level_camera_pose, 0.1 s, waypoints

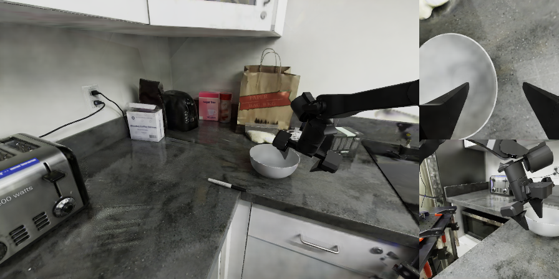R 296 341 540, 8 90 42, 80 19 -57, 81. Camera 407, 0 43 90, 100 -1 0
R574585385508590542580519443081

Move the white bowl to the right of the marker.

R574578383508590542580520443086
